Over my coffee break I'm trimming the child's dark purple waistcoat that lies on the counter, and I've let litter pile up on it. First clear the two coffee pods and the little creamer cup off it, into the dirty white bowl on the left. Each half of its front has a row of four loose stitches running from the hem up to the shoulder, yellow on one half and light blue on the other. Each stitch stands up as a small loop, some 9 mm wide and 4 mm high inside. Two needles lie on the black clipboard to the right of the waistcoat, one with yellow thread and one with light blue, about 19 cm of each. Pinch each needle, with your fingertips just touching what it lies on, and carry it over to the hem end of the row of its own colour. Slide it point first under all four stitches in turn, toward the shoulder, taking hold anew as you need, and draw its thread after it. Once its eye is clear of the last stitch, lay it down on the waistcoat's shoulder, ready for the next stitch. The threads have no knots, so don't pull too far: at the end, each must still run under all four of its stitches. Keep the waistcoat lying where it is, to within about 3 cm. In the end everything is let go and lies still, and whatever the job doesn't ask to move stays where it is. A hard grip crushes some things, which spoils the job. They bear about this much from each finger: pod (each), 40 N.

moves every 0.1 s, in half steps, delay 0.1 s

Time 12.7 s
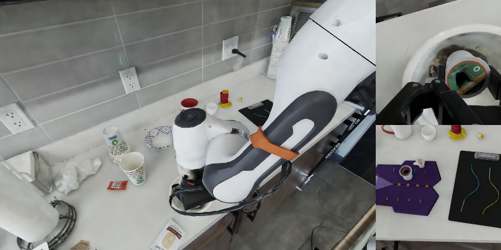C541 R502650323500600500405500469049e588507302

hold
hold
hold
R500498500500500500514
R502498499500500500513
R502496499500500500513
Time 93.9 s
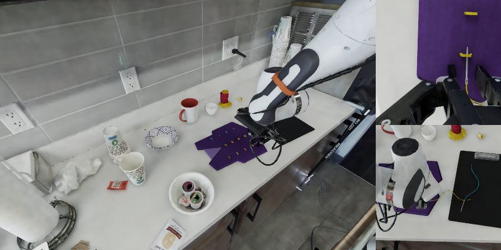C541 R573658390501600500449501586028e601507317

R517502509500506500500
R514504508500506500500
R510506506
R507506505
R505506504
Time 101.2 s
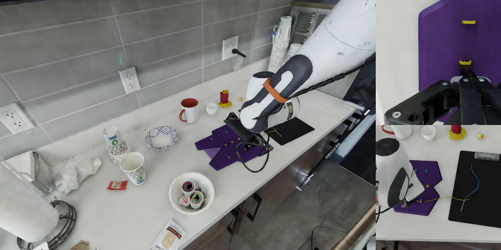C541 R561658383500600500452500588001e597507313

R502498503
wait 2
R501498502500500500522
R500498500500500500522
R506498503499500498518
R512498505499500498509
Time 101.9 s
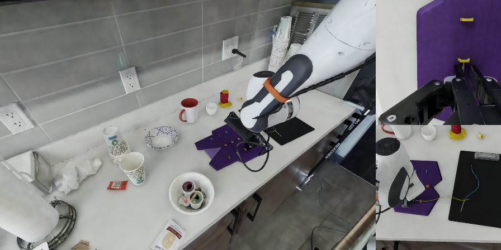C541 R561658384500600500453500588018e597507313

R517498506
R518498508
R517498506
R514500504
R510500501
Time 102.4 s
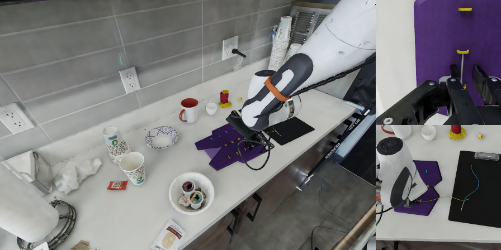C541 R563658385500600500454500589023e597507314

R508504498
R506506499
R506506499
R506506499
R506504499
R506504499
R504502500
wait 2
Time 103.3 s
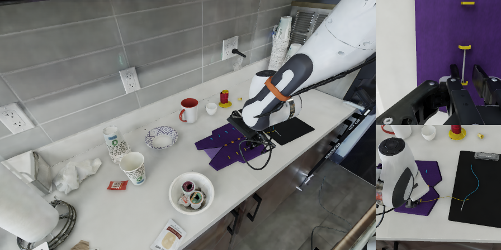C541 R565658385501600500453500588023e597508314

R498502497
R498502497
R498500497
R498500497
R498500497
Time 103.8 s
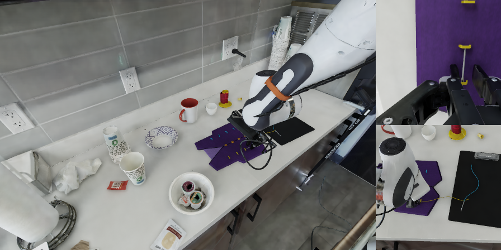C541 R565658386501600500453501588023e598508314

R498500497
R498500497500500500478
R497500495500500500478
R498498497500500500482
R501496497500500500492
R499496498
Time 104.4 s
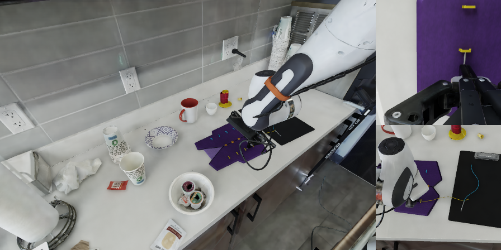C541 R564658385500600499452501588001e598508314

R494496494
R493496495
R488496491
R485498490
R485498490
R486498492
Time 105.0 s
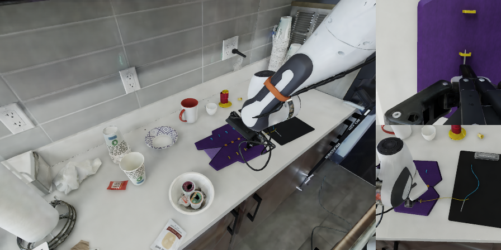C541 R563658384500600499451501587001e597508314

R490498494
R493498495
R495498496
R496498498
R496498498
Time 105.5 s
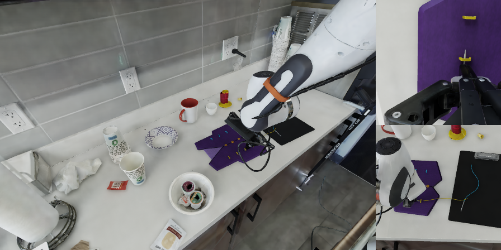C541 R562658384500600499451501587001e597508314

hold
R504498502
R506498503
R507498505
R507498505
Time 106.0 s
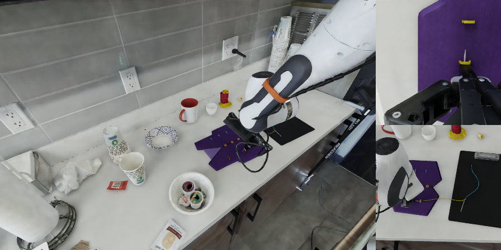C541 R561658383500600499452501588001e597508314

R504498502
hold
hold
hold
R502498499500500500522
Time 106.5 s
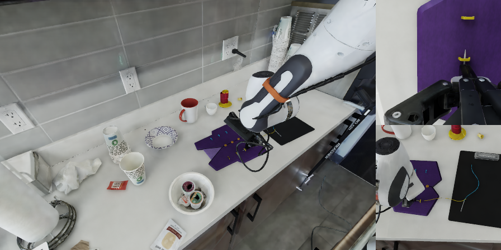C541 R561658383501600500452501588001e597508313

R503498501500500500522
R506496503500500500518
R512496505500500500508
R516496507
R517496506
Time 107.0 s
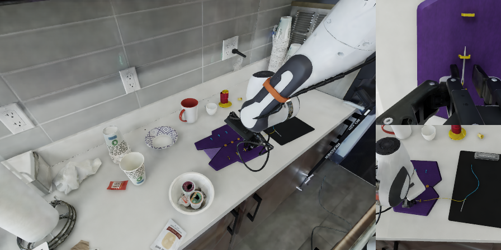C541 R562658384501600500453501588022e597508314

R512496505
R508498502
R503500501
R503502501
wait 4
R503502501499498503478
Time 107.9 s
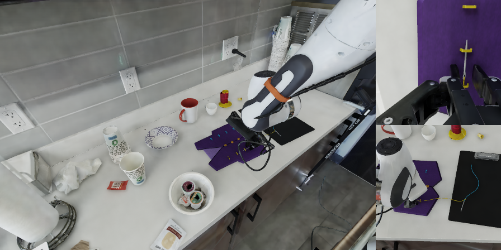C541 R564658384501600500453501588022e597508314

R500500500499498503478
R499498498499500503482
R496496498499500503492
R489496493
R483496491
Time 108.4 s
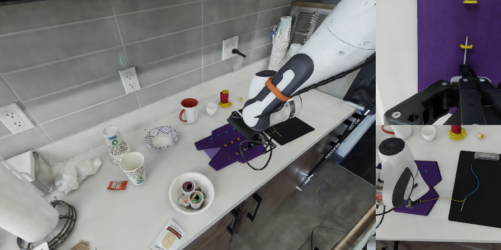C541 R565658385501600500452501588001e598508314

R483496491
R480496489
R477498488
R478498490
R481498490
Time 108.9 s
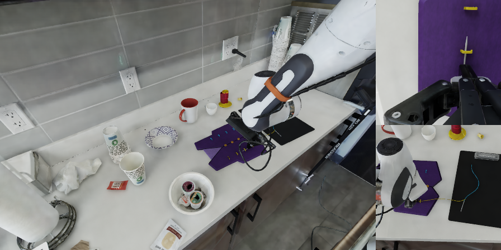C541 R563658384501600499451501587001e597508314

R484498493
R485498495
R485498495
R485498495
R488498495
R491498496
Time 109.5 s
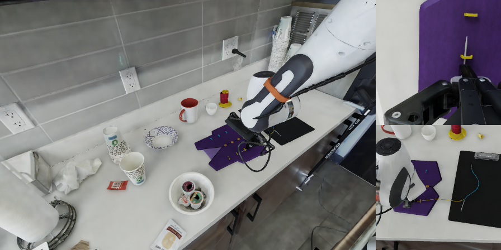C541 R562658383500600499451501587001e597508314

R496498500
hold
R503498505
R503498505
R503498505
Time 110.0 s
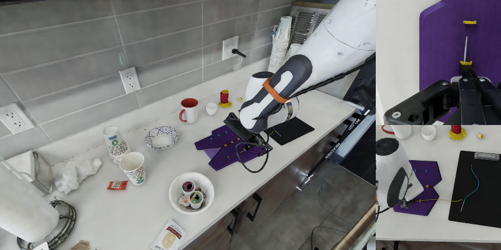C541 R561658383500600499453501588001e597507313

R503498505
R502498503
hold
hold
hold
R498500501500500500527
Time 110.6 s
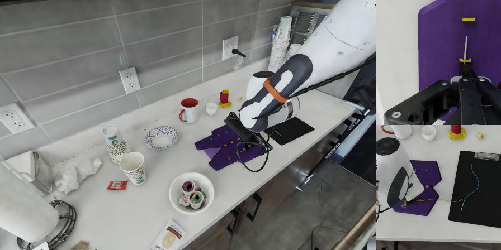C541 R561658383500600499453500588001e597507313

R500500500500500500527
R498498501500500500524
R498496501500500500515
R487496494500500500505
R480498489
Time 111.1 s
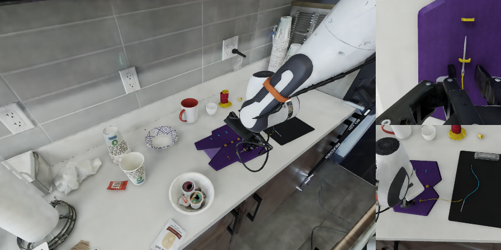C541 R561658383500600500453500588028e597507313

R475498485
R479500487
R482502489
R484502493
R484502493
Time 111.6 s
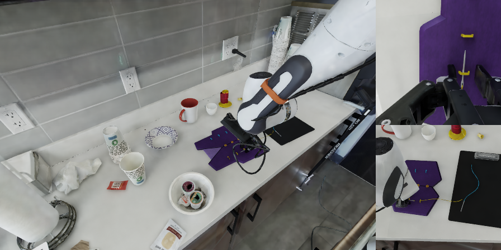C541 R557657381500600500453500588028e596507312

R482502492
R485504495
R488506495
R494508497
R495508499
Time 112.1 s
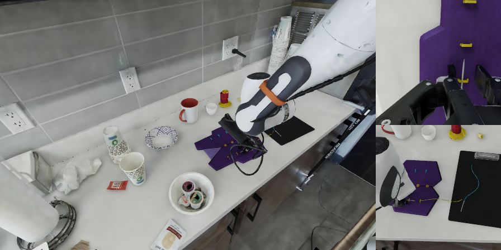C541 R555657380499600500453500588028e595507311

R496508498
R496508498
R496508498
R497508499
R497508499
R497508499
R497508499
R497506502
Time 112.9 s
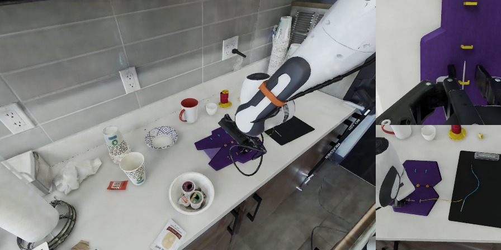C541 R555658379500600500453500588028e595507311

R498504504
hold
hold
hold
hold
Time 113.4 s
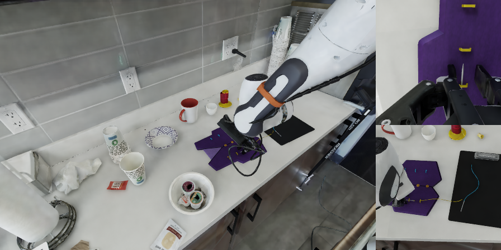C541 R554658380500600500453500588028e594508312

hold
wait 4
R503500498500500500472
R501500497500500500472
R502498496499500498476
R501496495499500498486
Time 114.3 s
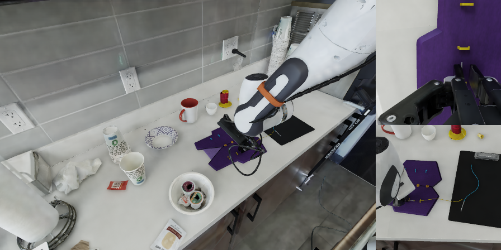C541 R554658380500600500453500588004e595508312

R496496493
R489496493
R485496490
R480498489
R481498490
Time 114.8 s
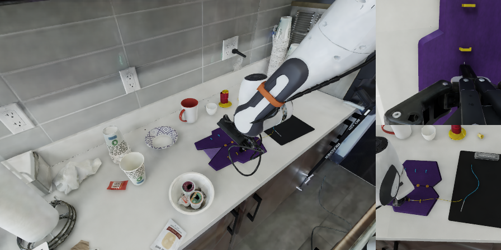C541 R554658379500600499453501588001e594508312

R484498493
R488498495
R492498498
R493498500
R497498502
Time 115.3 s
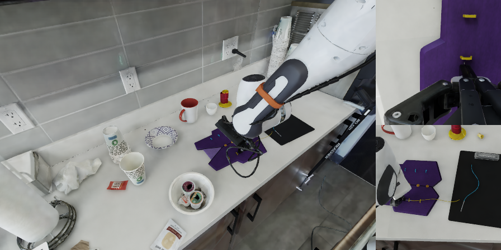C541 R552658378500600499453501588001e594508311

R500498504
R503498505
R505498504
R504500502
hold
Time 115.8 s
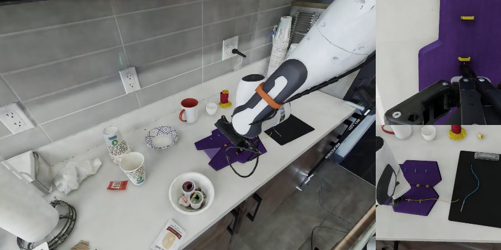C541 R552658378500600500453501588001e594508311

hold
hold
R499498498500498500522
R500498500500498500522
R506496503500498500518
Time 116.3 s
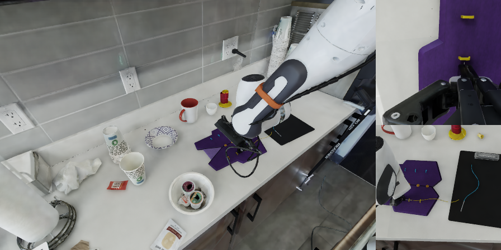C541 R552658378501600500453501588013e594508311

R512496505501498502509
R516496507
R520496507
R516496504
R513498502
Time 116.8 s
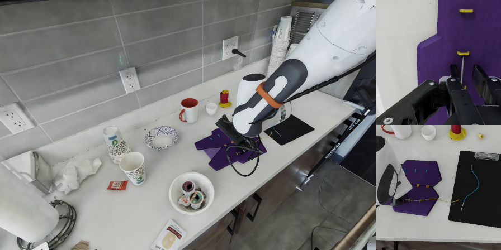C541 R553658380501600500454500589023e594508311

R509502499
R508504498
R508504498
R508504498
R506502499
R506502499
R505502497
